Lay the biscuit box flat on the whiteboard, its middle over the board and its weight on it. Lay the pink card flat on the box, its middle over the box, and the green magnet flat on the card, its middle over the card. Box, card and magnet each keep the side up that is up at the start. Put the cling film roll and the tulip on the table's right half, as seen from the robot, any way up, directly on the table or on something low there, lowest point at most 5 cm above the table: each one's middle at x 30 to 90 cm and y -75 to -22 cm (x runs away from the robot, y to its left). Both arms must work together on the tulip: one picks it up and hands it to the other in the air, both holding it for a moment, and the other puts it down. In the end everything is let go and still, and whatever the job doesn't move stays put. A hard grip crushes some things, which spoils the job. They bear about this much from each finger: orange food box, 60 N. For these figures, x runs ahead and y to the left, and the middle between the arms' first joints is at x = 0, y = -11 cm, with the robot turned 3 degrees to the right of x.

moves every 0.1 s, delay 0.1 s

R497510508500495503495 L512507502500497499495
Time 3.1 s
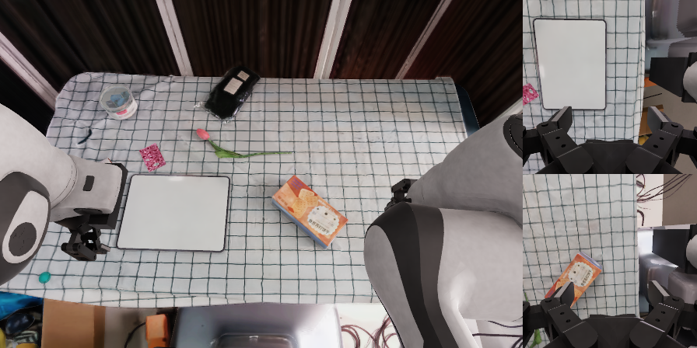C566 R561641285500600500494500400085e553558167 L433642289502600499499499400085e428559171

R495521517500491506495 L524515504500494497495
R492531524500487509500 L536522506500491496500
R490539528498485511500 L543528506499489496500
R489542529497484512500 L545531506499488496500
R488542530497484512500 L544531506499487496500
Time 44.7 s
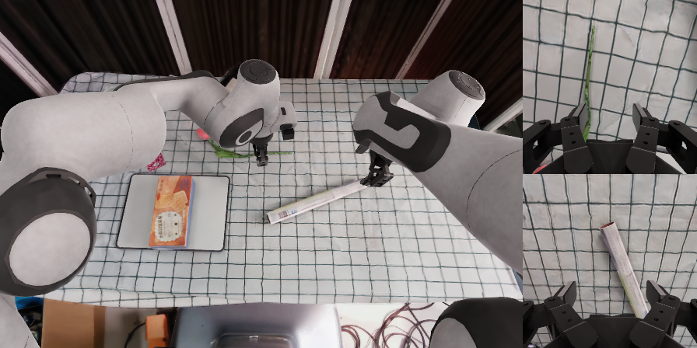C566 R564683340477597502502502400080e558559240 L499699357501600501517500402052e432583273

R480502514498502505500 L489501510
R482502513498502505500 L491502508499501500500
R482502513498502505500 L491503508
R482502512498502505500 L491503508499501500500
R482503512498502504500 L491504508
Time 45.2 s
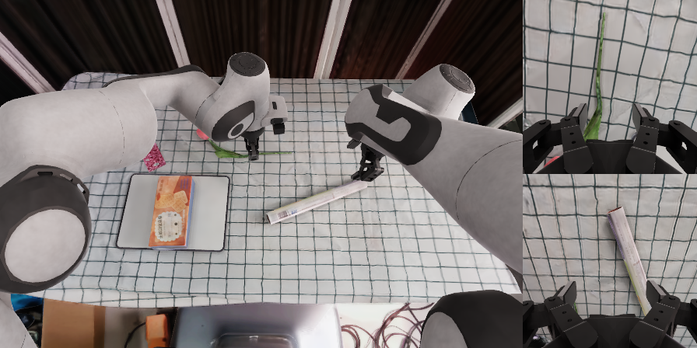C566 R559683343474597502502502400080e557560242 L494698360500600501515501401052e431583273

R483503511498502504500 L492504508
R483503511498502504500 L493504508
R483503511498502504500 L493504508498501500500
R486503510498502504500 L496504506
R489503508498502504500 L498504504
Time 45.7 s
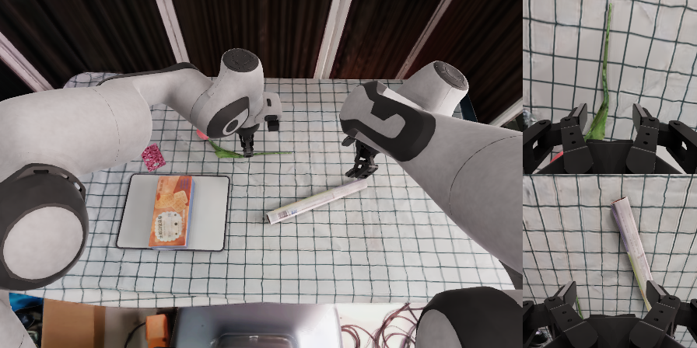C566 R556682344473596502502502400080e556561243 L491697363500600501513501401052e430583273

R491503507497502503500 L500504503
R492503507497502503500 L501504502
R492503507498502503500 L501504502
R493504507498502503500 L501504501
R494504506498501502500 L501504502
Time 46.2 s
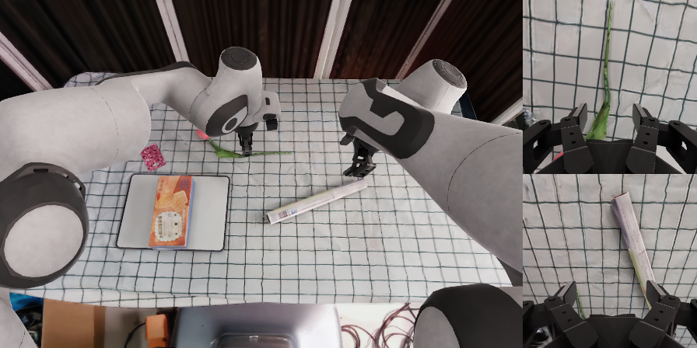C566 R555682345472596501501501400080e556561243 L491698363500600500513500401052e430584274

R496503504 L501503502
R498502503 L501502501
hold
hold
R502498499
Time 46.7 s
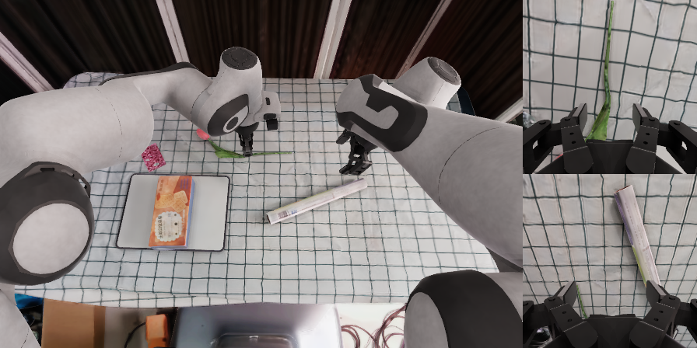C566 R553684347470595500500500400080e556563246 L491699363500600499513499401052e430585275

R501498498
R500498498
R500499498
R499499498
R500499498
R500499498
R500499498
R500499498
R500499498
R500499498
R500499498
R500499498
R500499498
R500500498
R500500498
hold
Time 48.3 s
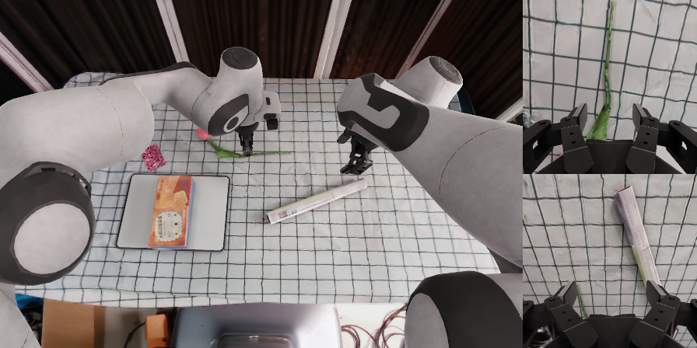C566 R553683347470595500500500400080e556562246 L491699364500600499513499401052e430585275

hold
hold
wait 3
L500513503500500500490
L500524506500500500490
L500525507501500500493
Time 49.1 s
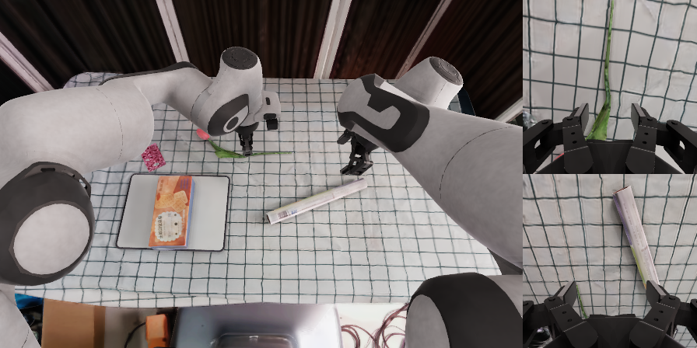C566 R553683346470595500500499400080e556562245 L490699363500600499513499401046e430585275

L503531508
L506532510
L507530510
L506527510
L506524511503501499500
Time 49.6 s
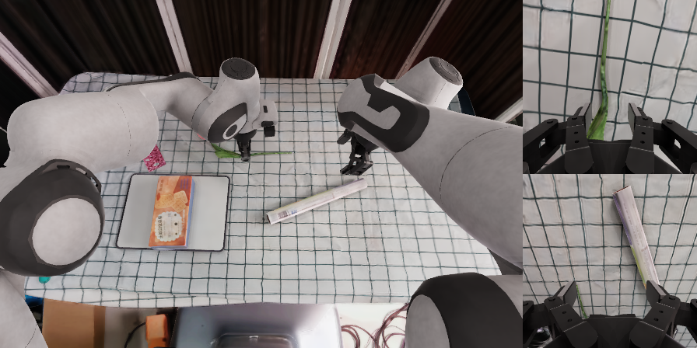C566 R553683346470595500500499400080e556562245 L489708362500600497514497401042e431588277

L505521511503501500500
L505519512503501500500
L505515512503501500500
L505515512504501500500
L505515511504501500500
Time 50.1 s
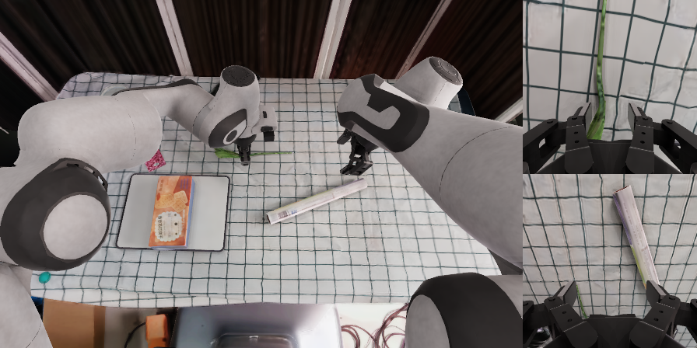C566 R553683346470595500500499400080e556562245 L489712362500600496513496401042e431590278

L505517510504501500500
L505515510504501500500
L505513510503500499500
L505511510503500499500
L505509510503500500500
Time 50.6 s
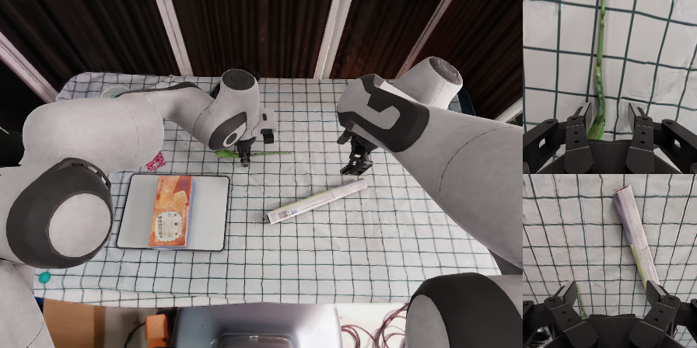C566 R553683346470595500500500400080e556562245 L489714362500600497513497401042e432591278

L505508510504500500500
L505508510504500500500
L505508509
L504506507
L503504505
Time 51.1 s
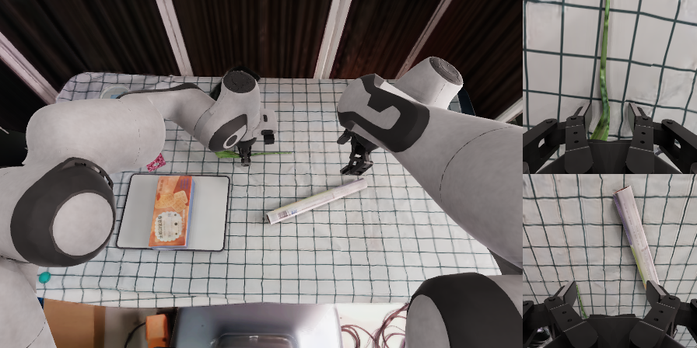C566 R553683346470595500500500400080e556562245 L489715363500600499512499401042e432592279

L503504504
L503504503
L502504502
L502504501
L502504500
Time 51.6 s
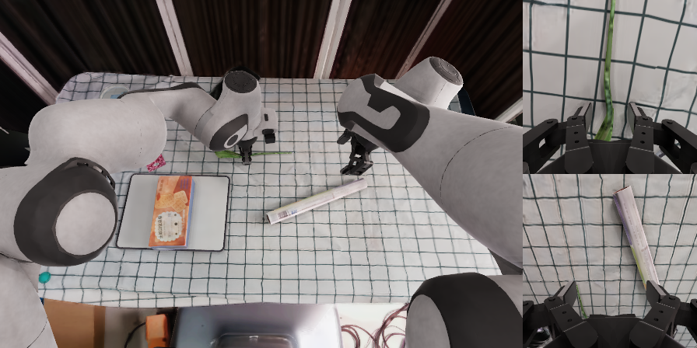C566 R553683346470595500500500400080e556562245 L490715364499600500513500401042e432593279

L502504500
R500500500500501500475 L502504500499500499460
R500500500500501500475 L502504500499500499460
R500500500500501500479 L501505501500500499461
R500500500500500500489 L500506500499500499470
L499506500499500499479
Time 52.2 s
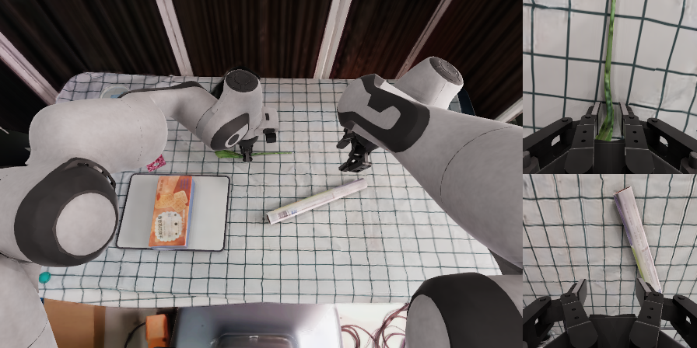C566 R554683346470596500500500400055e556562245 L490714364499600500512500401012e432593279

L499506499499500499488
L499506499499500499491
L499506498499500499491
L499506498499500499491
L499506498
L499506498
L499506498
L498506498
L499491498
L499477498
L498464498
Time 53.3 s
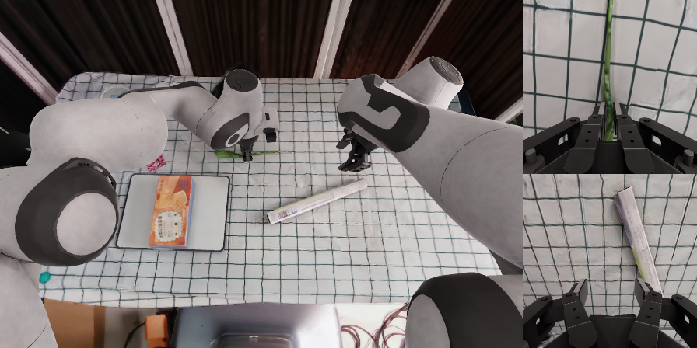C566 R554683346470595500500500400055e556562245 L491714365499600501513501401009e432592279

L498450497
R487499505500502502500 L498440492
R475497510500503504500 L497436486497502500491
R463495516500505506500 L498440474497509501491
R457493521501506507500 L499447463496514501491
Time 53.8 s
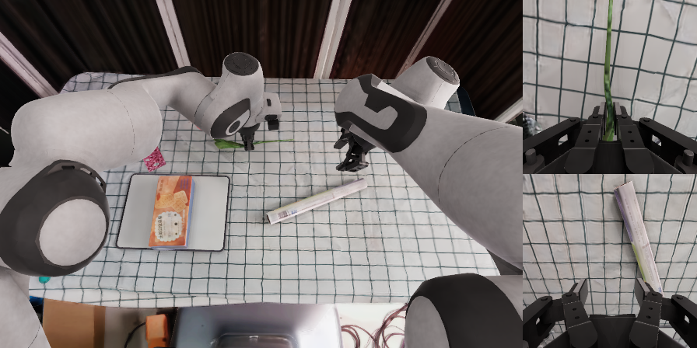C566 R549682347469595500500500400055e555562245 L492699368501600504513503401009e432587276

R455494524501507507500 L497463462496513501491
R455496526500507507500 L493476466495509501491
R455503526500507507500 L490486473495506501491
R456508526500507507500 L490490477495504501491
R468510522499506505500 L491491480496503500491
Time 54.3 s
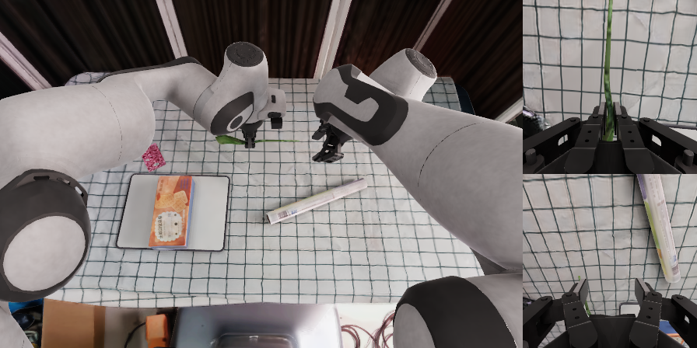C566 R534679352462592503495501400055e553563247 L493693363500600503505503400009e432580271

R474517519499505504500 L492490481496503500491
R479520517499504503500 L493489484497503501491
R481520515499504503500 L495491488
R483521514499504502500 L498494493
R485519513500504502500 L500498497
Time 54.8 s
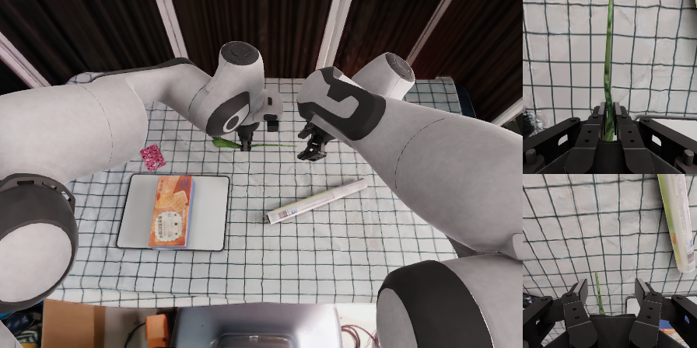C566 R527684354460591503493500400055e552566251 L492690359500600500502500400009e431578269

R487517512500503502500
R488514511500503502500 L501503502
R490511510500503502500 L501503503
R490511510500502502500 L501502503
R490511510 L501502503
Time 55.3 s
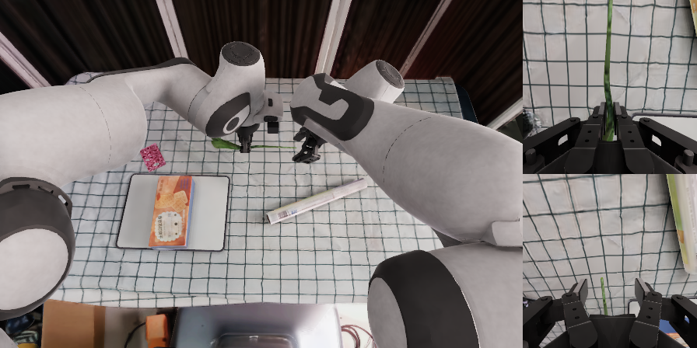C566 R525688355459591504492500400055e551568253 L491690358499600500502500400009e431577268

R490513510 L501502503
R491511510 L501502503
R492509510 L502502503
R493507510 L502502503
R493505510 L502501504
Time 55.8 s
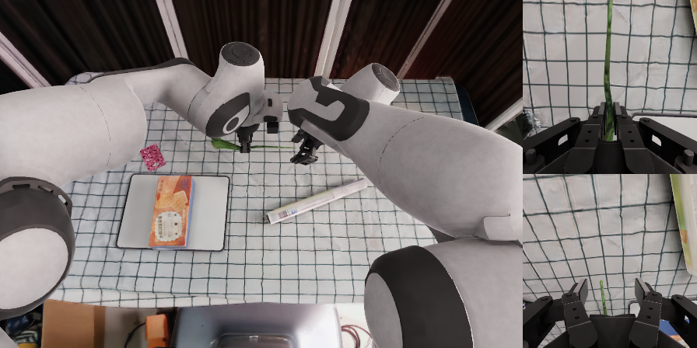C566 R524690355459591503492500400055e550569254 L491690358499600500502500400009e431577268

R495504509 L502501504
R497504506 L501500503
R500503503 L501500502
R502501501
R502499500
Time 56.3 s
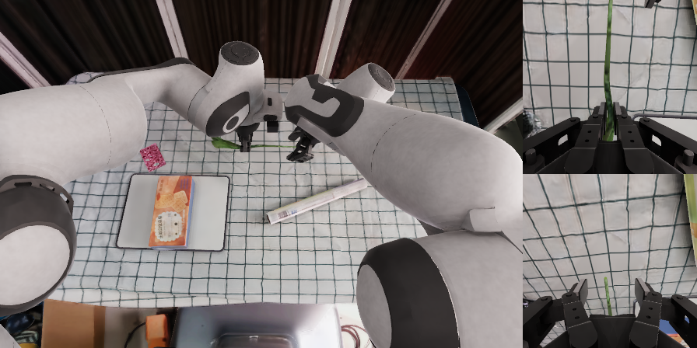C566 R522692358458591504490500400055e550571256 L491690358500600500502500400009e430578269

R501498499
R500498498
R500499498
R500499497
R500499498
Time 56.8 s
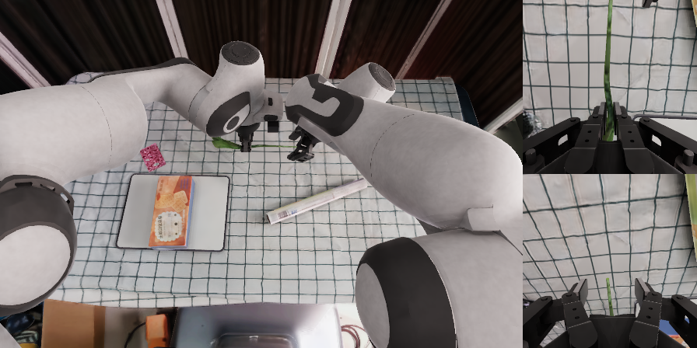C566 R522692358458591504490500400055e549571257 L492690358500600500502500400009e431578269

R500499498
R500499498
R500499498
R500499498
R500499498
R500499498
R500499498
R500499498
R500499497
R500499498
R500499497
R500499498500500500460
R500499498500500500460
R500499498500500500460
R500499498500500500460
R500500499500500500468
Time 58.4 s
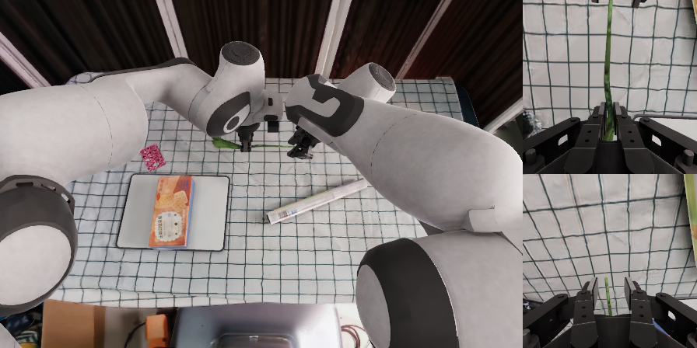C566 R522692358458591504491500400027e549571256 L492690358500600500502500400009e431578269

R500500500500500500478
R500500500500500500487
hold
hold
hold
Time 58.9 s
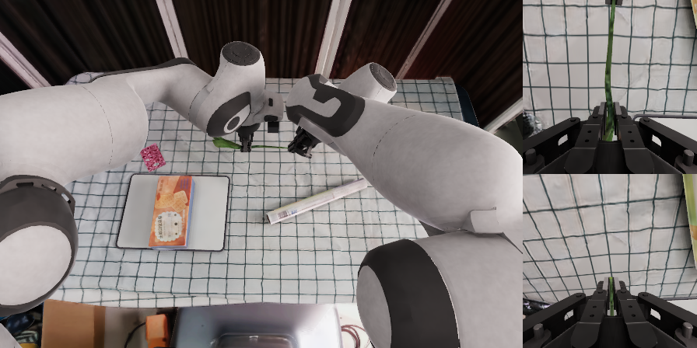C566 R522691358458591504491501400004e550570256 L492690358500600500501500400009e431578269

hold
hold
hold
hold
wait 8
L500499500500500500540
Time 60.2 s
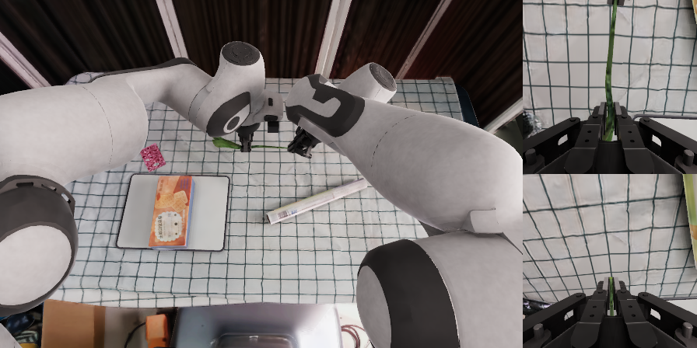C566 R522691358458591504491501400004e549570256 L492690358500600500502500400009e431578269

L500499500500500500540
L500499500500500500540
R501499502 L501500498500501500540
R502498503 L501501497499502500540
R502498504 L502502497499502500539
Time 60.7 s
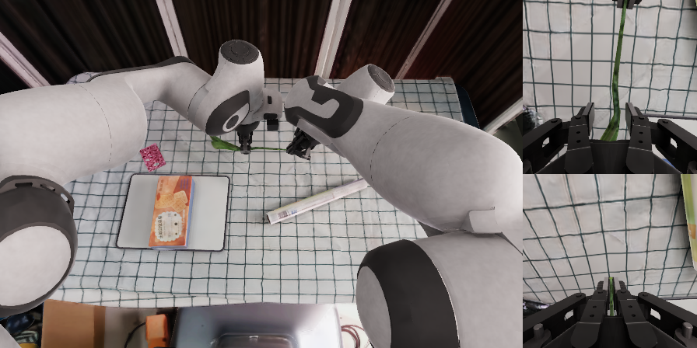C566 R522692357458591504491500400004e549570256 L491690359500600501504501400041e431577269

R502498504 L502502497499502500530
R502499504 L501502497499502500521
R502499503 L501502497499502500513
R502500503 L501502497
R502500503 L501502498
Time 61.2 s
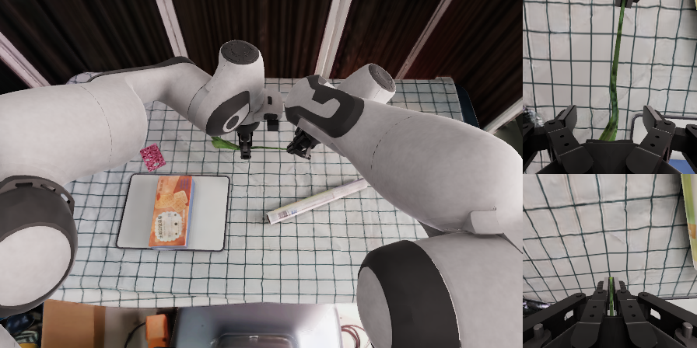C566 R522692357458591504491500400004e549570256 L491690359500600500504500400075e431577268

R501500503
R500500502
hold
hold
hold
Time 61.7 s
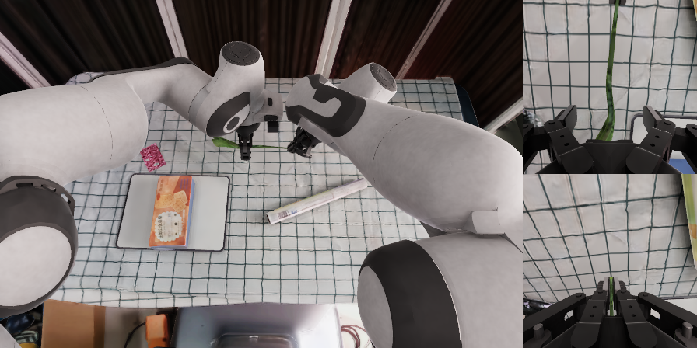C566 R522691357458591504490500400004e550570256 L492690358500600500502500400075e431577268

hold
L497487500500501500500
L494474500500502500500
L480471501500507500500
L467471501499512500500
R513503503500507500496 L456479501499515499500
R526505506500514500496 L451488498499517499500
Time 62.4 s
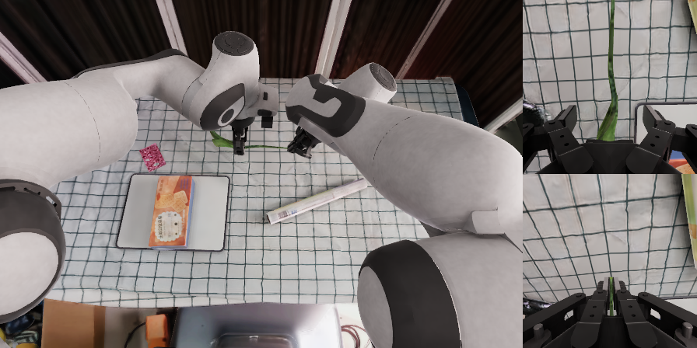C566 R522691358458591504490500401004e550570256 L487684360499600501493501400075e429575266

R538507508500519500496 L450495495499518499500
R545509507500522500496 L452498494499519499500
R547510505499523500496 L455498494499519499500
R546509504499523500496 L457497495500519498500
R544509503500523500496 L457497496501518498500
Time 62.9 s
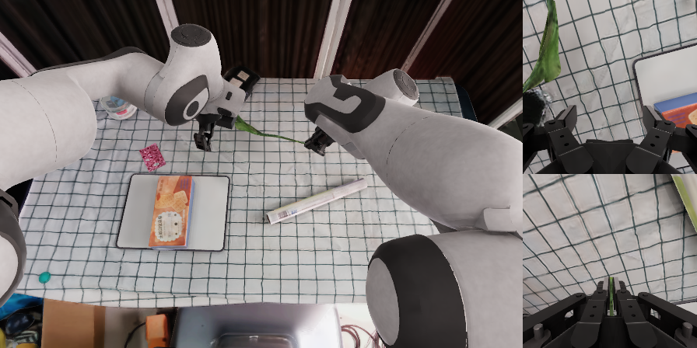C566 R536693362460591514467500406004e552570256 L468684361499600499469498405075e421573263

R543508504500523500496 L457497497501518498500
R542510503500523500496 L456497497501519498500
R542512503500523500496 L457497497501519498500
R539520503500521500496 L457497498501519498500
R536527502500520500496 L457497498502518498500
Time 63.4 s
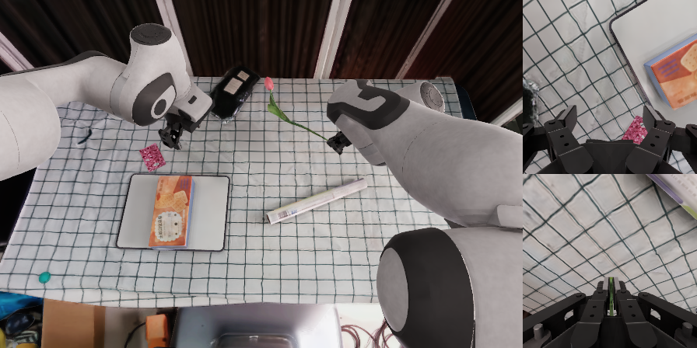C566 R553695365466591525441500419004e555571257 L450684361499600498446498416075e415571260

R525534501499514500496 L457497498502519498500
R516539499499509500496 L457498498502519498500
R507538500500505500496 L457498498501519499500
R502534502 L457498499501519499500
R500527505 L458502500502518499500
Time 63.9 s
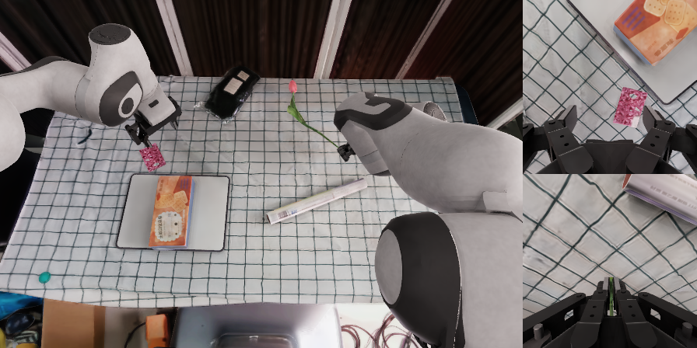C566 R561706364471591529429499430004e556575261 L432685362499600498427498432075e408571258

R500522506 L459506500502518499500
R501514506 L472506500502513499500
R502508505502498500496 L479515501502510499500
R502504505502498500496 L486521502502508499500
R501502504502498500496 L489525503502507500500
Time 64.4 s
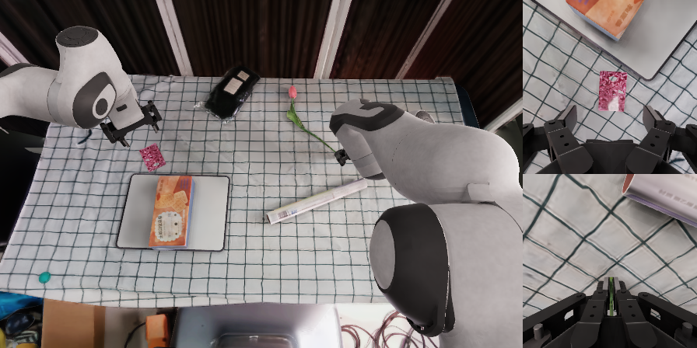C566 R560712364471591529428498431004e557579265 L419687361500600498415499447075e403572256

R501502503502498500496 L492526503502504500500
R501502502502498500496 L494524504
R501503502 L496520504
R501502502 L497516504
R500502501 L498514504
